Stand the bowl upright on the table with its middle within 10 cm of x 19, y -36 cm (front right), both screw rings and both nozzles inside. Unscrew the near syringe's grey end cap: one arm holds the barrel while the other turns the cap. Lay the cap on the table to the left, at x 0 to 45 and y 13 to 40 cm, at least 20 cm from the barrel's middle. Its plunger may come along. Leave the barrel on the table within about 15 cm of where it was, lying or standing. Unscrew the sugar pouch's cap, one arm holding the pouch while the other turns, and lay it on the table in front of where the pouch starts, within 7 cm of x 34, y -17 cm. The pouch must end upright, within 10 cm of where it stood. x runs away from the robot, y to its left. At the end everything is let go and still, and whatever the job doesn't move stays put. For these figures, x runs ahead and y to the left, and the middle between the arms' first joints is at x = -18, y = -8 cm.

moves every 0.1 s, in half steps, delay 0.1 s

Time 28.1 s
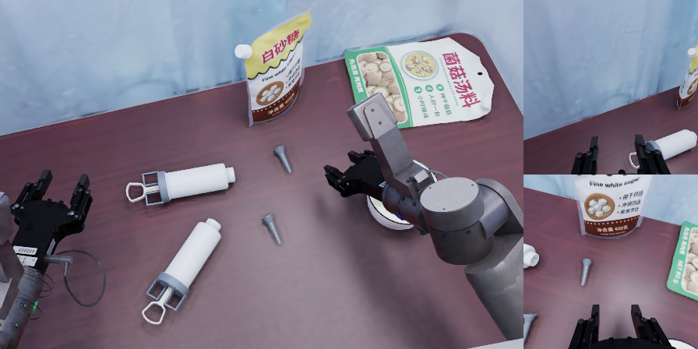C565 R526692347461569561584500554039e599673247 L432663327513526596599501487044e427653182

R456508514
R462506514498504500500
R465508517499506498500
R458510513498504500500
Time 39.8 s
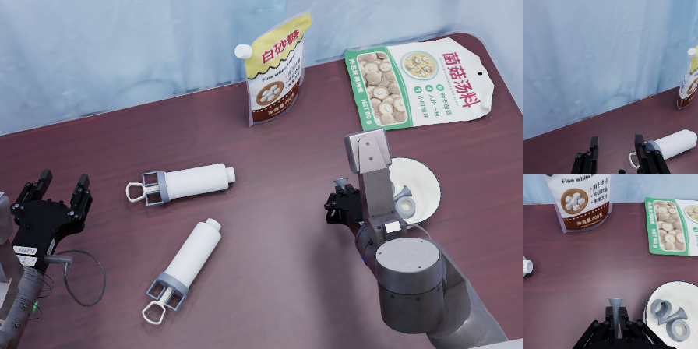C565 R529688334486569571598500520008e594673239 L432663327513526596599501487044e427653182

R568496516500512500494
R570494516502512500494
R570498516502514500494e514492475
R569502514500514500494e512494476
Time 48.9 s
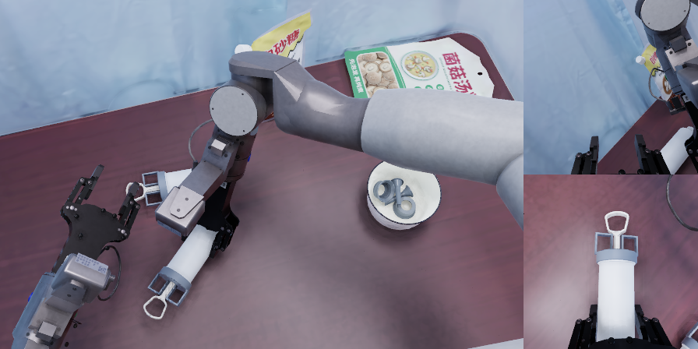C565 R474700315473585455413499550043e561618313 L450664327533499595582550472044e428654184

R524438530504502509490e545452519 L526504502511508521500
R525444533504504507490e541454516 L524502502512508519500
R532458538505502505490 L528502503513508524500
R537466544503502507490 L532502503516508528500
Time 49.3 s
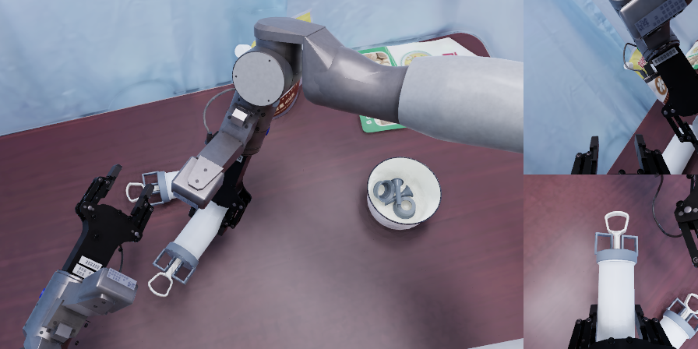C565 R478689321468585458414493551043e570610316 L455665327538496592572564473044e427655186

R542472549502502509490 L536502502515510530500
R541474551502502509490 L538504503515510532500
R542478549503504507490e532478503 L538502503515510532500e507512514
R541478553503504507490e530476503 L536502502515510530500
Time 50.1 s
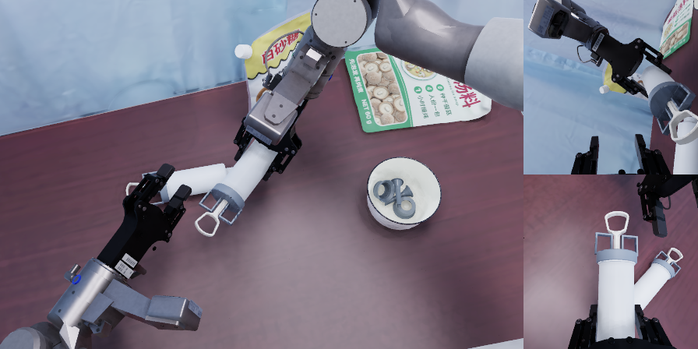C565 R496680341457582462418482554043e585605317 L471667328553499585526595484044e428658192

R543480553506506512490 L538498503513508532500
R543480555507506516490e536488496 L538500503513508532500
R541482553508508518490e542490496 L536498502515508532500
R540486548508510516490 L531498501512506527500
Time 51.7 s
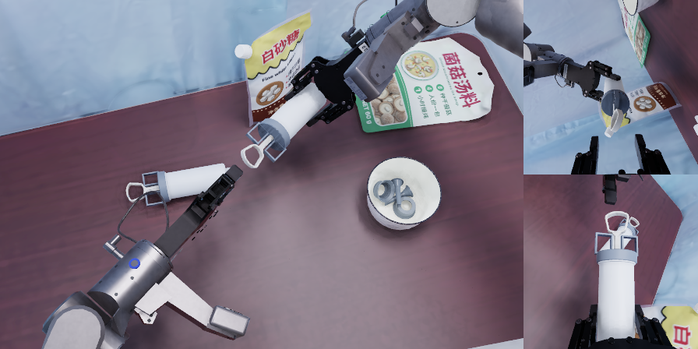C565 R512675360432570478433454558043e603606314 L487668329560512579472596507044e425659199

hold
hold
hold
L510502517506502508500
L523506532513504515500
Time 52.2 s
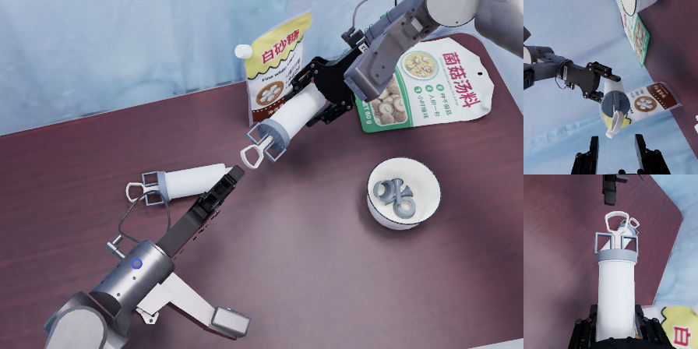C565 R511675360432570478433454558043e603606314 L488669329560512579470595508044e426659201

L530506546517506516500
L532506549517506516500
L528506546513504513500
L528504539508502508500
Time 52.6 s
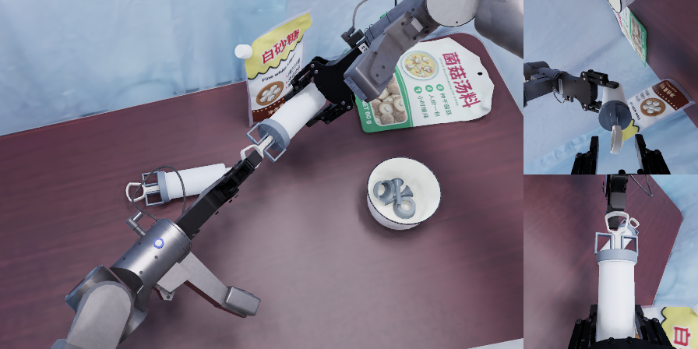C565 R511675360432570478433454558043e603606314 L494670337562511578459589519044e428662209

L517502523
L514500518
L513504522
L515502522
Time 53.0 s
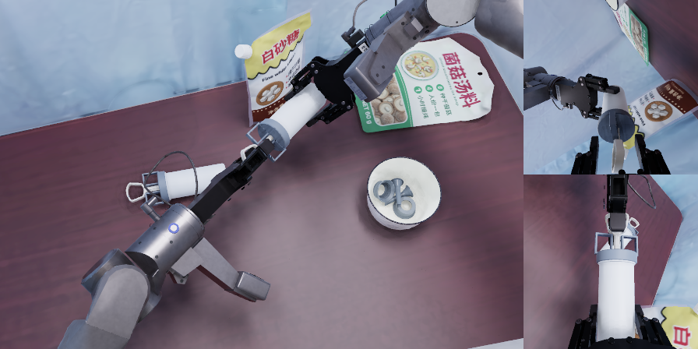C565 R511675360432570478433454558043e603606314 L497671342562511578457588522044e430664215

L507500512
L503500505502500500460
L500502502500500500460
L500500502500500500469
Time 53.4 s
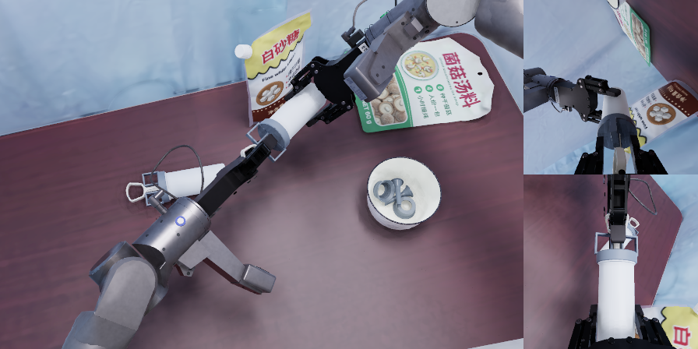C565 R511675360432570478433454558043e603606314 L499671344562511578457587522021e432665217

L500500500500500500489
L500500500500500500490
L500500500500500500490
hold
L500500500469496464490
L500500500441490427490
L499500498432488414490
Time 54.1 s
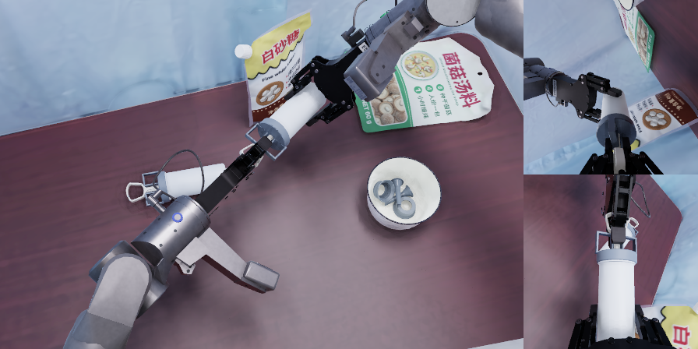C565 R512675360432570478433454559043e603606314 L499671345562511578481598501011e436667216

L499500496432488414490
L499500498431488416490
L499500498431486416490
L499498498431486416490
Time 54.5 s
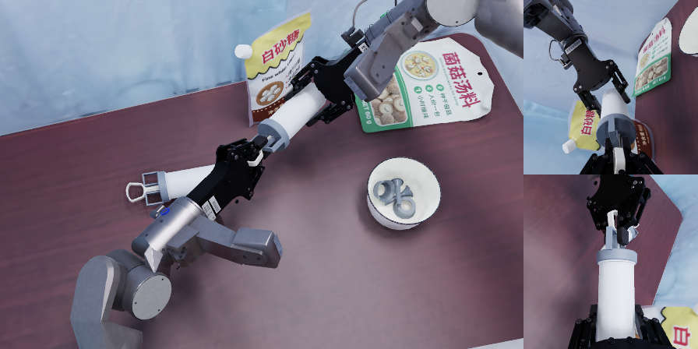C565 R511675360432570478433454558043e603606314 L499671344563512577535584458011e446672213

L499500496432486414490
L499500498432488414490
L499500498432488414490
L499498498432488414490
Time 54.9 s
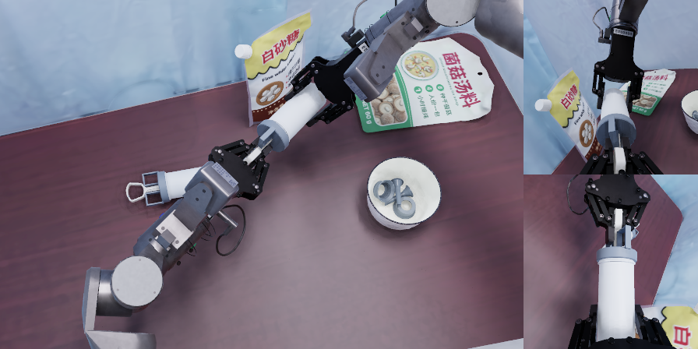C565 R512675360432570478433454559043e603606314 L499671343563512577576508436011e460675211

R499498498 L499498496432486414490
R499500498 L499498496430488414490e561502510
R499500498 L499498498430488414490e570498518
L499498498431488416490
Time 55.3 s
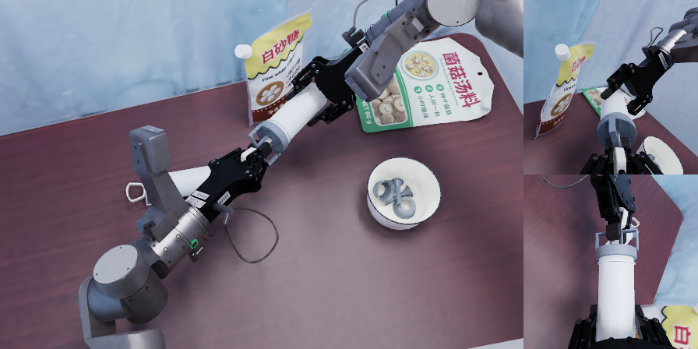C565 R512675360432570478433454558043e603606314 L499671343563512577566440455011e472675213

L498496500432486414490
L498494500432488414490
L500498498423488406490
L500498490441494427490
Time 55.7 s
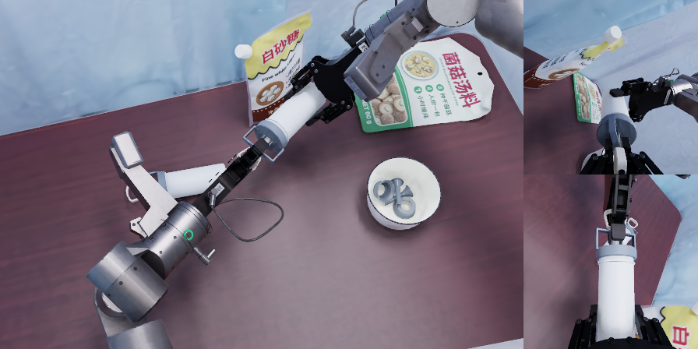C565 R511674360432570478434453559043e603606314 L498670343562511578529405490011e482675216

R502504499 L498500483455498446490
R502504499 L495500478473500467490e457506482
L495500486491502488490e443508478
L500502492
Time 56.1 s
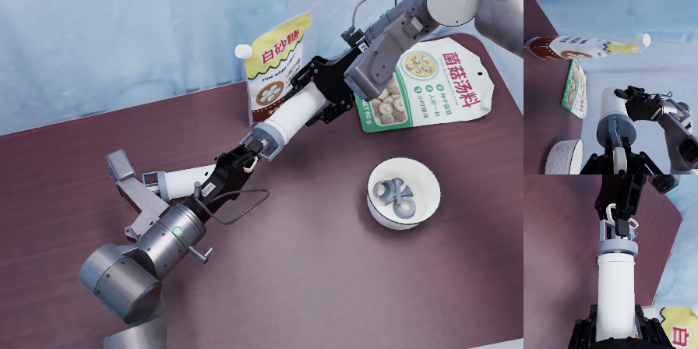C565 R511674360432570478433454558043e603606314 L497670342563510577502401512011e479675216

hold
hold
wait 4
L486496480
L470492460
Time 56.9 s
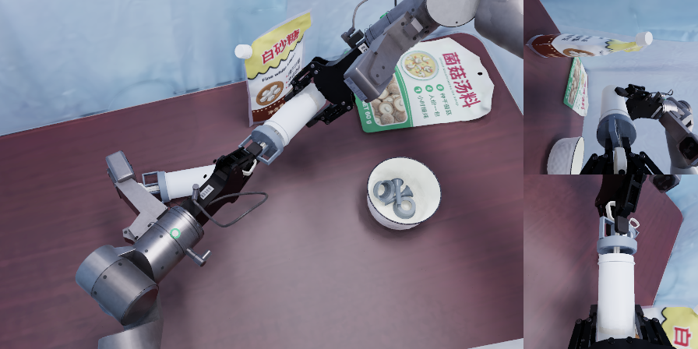C565 R511675359432570478433454558043e603606314 L496670341563510577502401512011e474675213

L457492447e444498442
L454494444e427494434
L454498442
L454496442
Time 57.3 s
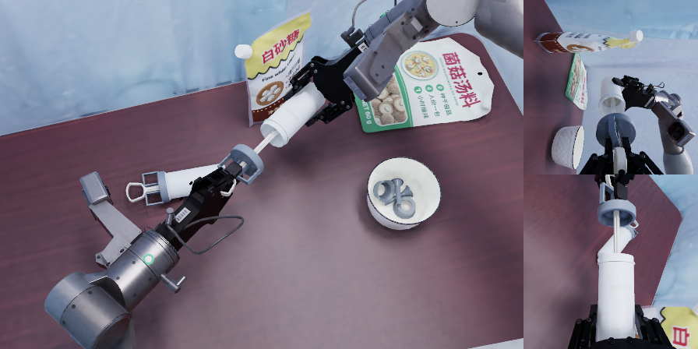C565 R511674360432570478433454558043e602606314 L489668331564510576501401512011e465675204

L452496442499498506490e446478434
L450494441500498508490e440472431
L449504455505496524490
L448512469508494535490
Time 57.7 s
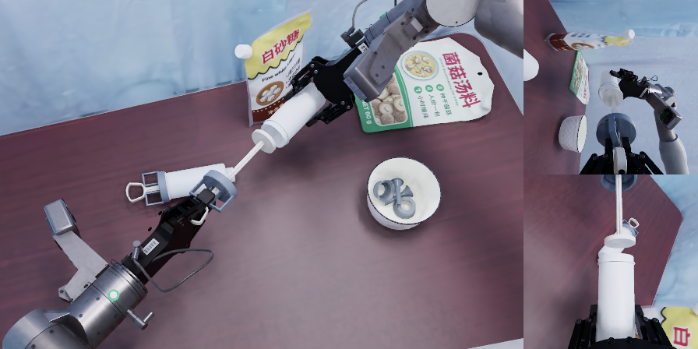C565 R511675360432570478433454558043e602606314 L479666320563512577506401510011e456671193

R493506486499500496490 L450512484510492537490e469480466
R484512472496498489490 L450516492510492537490e460478470
R475512457494496488490 L454520495507494539490
R472512452494496488490 L453518497509494539490
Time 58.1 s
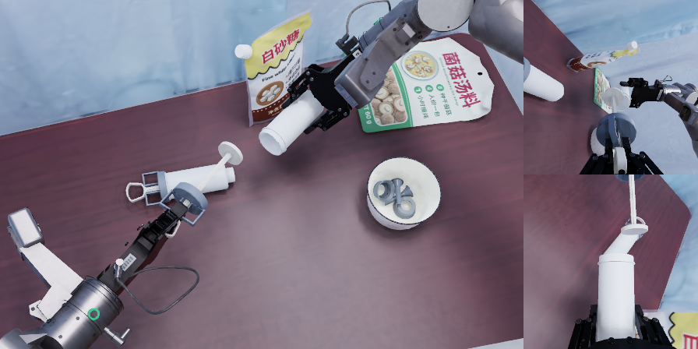C565 R510677356436573477431458559043e602605314 L470669318555521581531405504011e451667186

R473514450495496486490 L451514499511492540490
R472514452495496486490 L451516497510492537490e470476472
R472514452493496486490 L453516497510494537490e467474474
R474514453493498486490 L454522495507494539490
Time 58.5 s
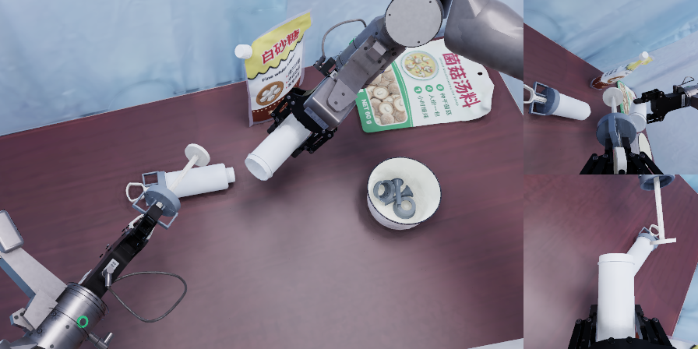C565 R505680348444578473427468560043e599604315 L460671318544528586556417499011e447664183

R472514452493496488490 L456520496510494537490
R473514450493496488490 L455518498510494537490
R472516452495496486490 L456518496509494539490
R473516450495496486490 L456518496509492539490
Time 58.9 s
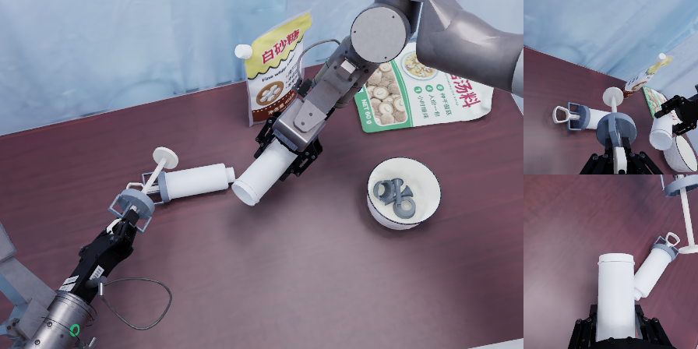C565 R500684339452582468424479561043e594603316 L451675318531531590576436496011e442660178

R474518453493496486490 L456520496510494537490
R476522453493496486490 L458520496510494537490
R477528460494498488490 L454526495508492537490
R478534462494498488490 L456528496508494537490
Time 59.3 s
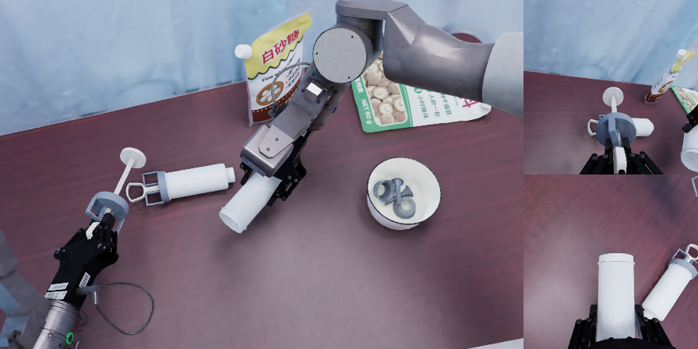C565 R496688330461585464421489560043e587603317 L442677318518531594591459496011e440657175

R483542469494498490490 L452536495508494537490
R486546472494498490490 L452542493510494537490
R492550480496500491490 L459556490507494532490
R492550482496500493490 L463566489506494528490
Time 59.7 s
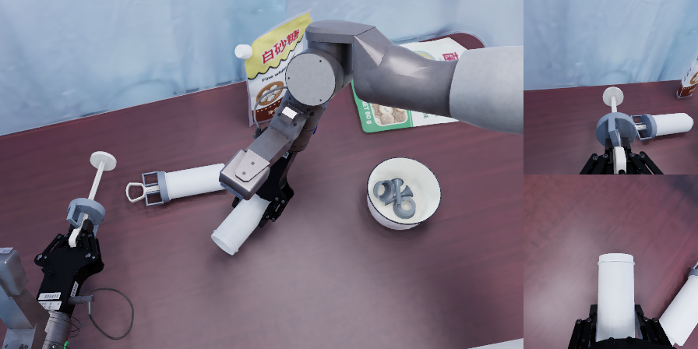C565 R493696325467586461420497560043e580607317 L433684318506526596599485498011e439655174

R494542490 L467568490503494521490
R496534493 L473566492503496515490
R499526498 L482550496502498509490e518518510
R499524498 L492540498e518516510
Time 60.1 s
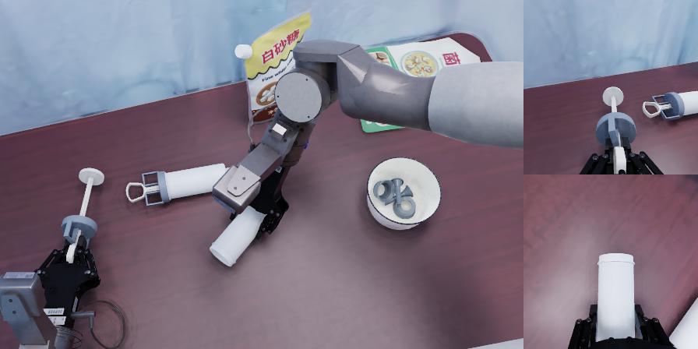C565 R492704323469586460420500560043e576611317 L428696316500524597600499500011e440656175

R499514498500498498518 L496518501500498502540
R499504498500498500518 L496506499500498502540
R499500498500500500516 L496500499501500502540
L498500500500500502523
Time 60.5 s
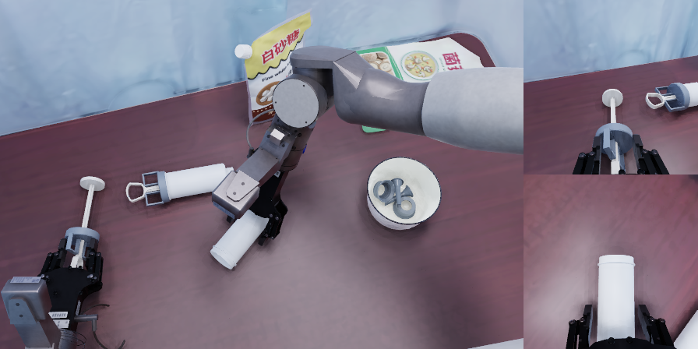C565 R491706323470586459420500559058e575613317 L427700316500524597600500500044e442658176

L496502499500500502510
hold
hold
hold
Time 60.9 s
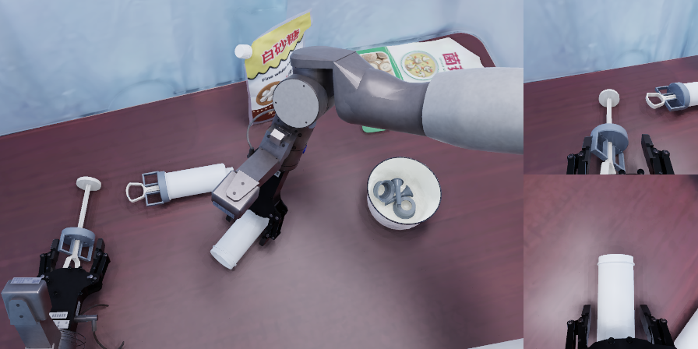C565 R491706323470586460420500560060e575612317 L427700316500524597600500500060e442658176

hold
R503468505 L499468496498500500500
R504438509 L500438492494500499500
R502418517 L502420490494500501500
R500416516 L503422488494500501500
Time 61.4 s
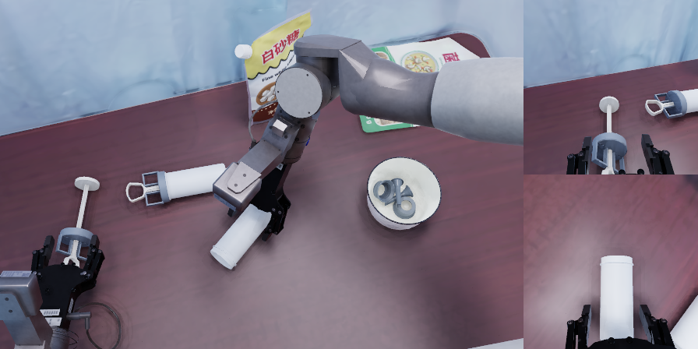C565 R492699323471586459420501560060e577609317 L427692315500526596600500500060e440656173

R499448512 L502452492
R497480505 L501482496
L501504496
hold
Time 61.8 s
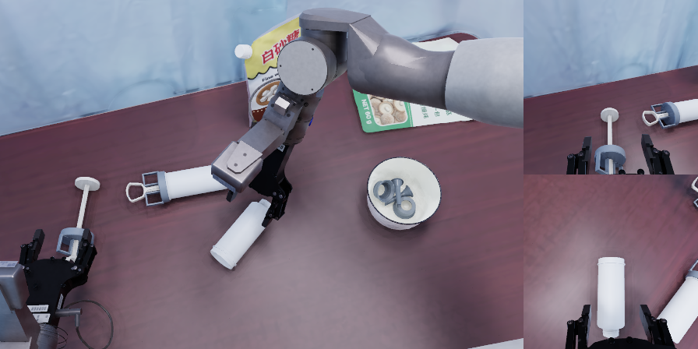C565 R492691325470586460420500560060e579604318 L427684314500528596600501500060e439653171

hold
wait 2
R513490515501502502500 L513496507501504506481
R524480530501506504500 L523490514502508511481
R534472547503508505500 L536484523503514515488
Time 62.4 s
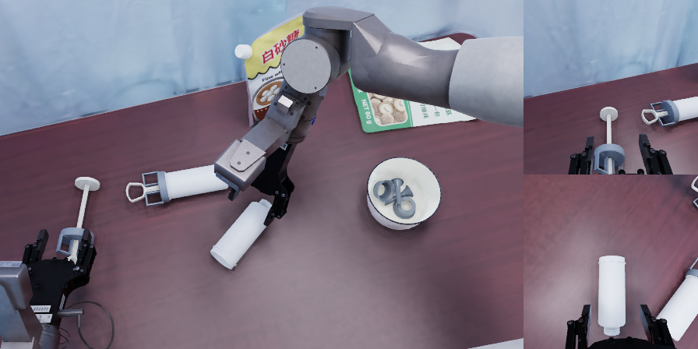C565 R494690327469586460420499561060e581604317 L428684314500528596600503499049e438652171

R538470550504510507500 L541480528504516517500
R541468553504510507500 L545480529504516517500
R541470553504510507500 L547480527504516517500
R539468552505510505500 L545480527504518519500
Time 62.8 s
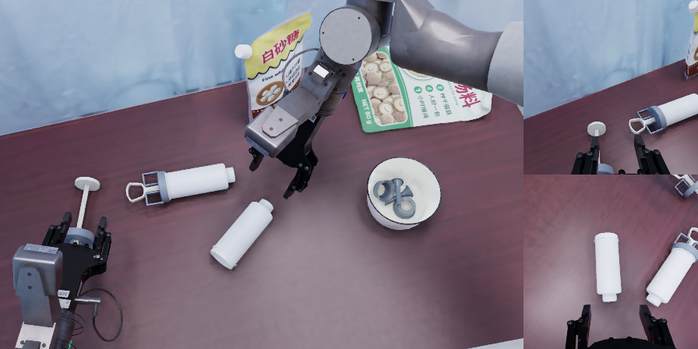C565 R502684336463586464424495565060e589601317 L436681319507527596598515489042e434653175

R541468553505510505500e532476493 L545478529506518520500
R541468555504510507500 L545478529506516520500
R544472558505512505500 L547480529504516517500
R544472556505512505500 L547480527504518517500
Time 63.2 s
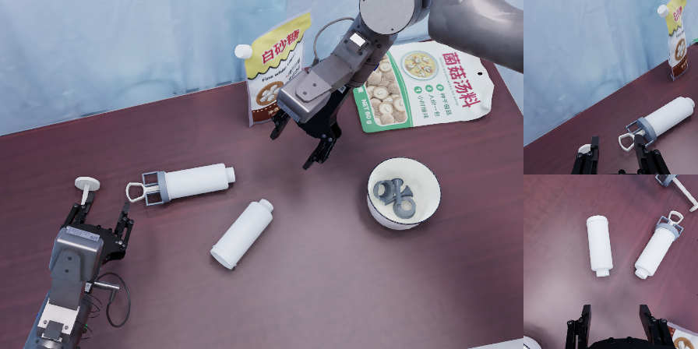C565 R509678346457585469429490570060e596598316 L444678324514526596593529478042e430653180

R543470555504510507500 L545478527504518519500
R543468555504510507500 L543480528504516519500
R543468555504512507500 L545478529506516518500e489512537
R541468555504512507500 L547478527506518518500
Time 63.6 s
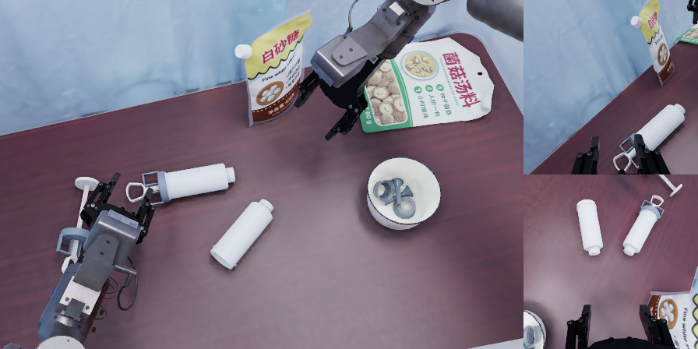C565 R519672357451583475435484575060e601596314 L454674330523526594584543468042e425654188

R543468555505512505500e514486495 L543480528504516517500
R541468555505510505500e509484496 L543480528504516519500
R544470556505510505500 L543480528504516519500
R542472559505512505500 L543480528504516519500
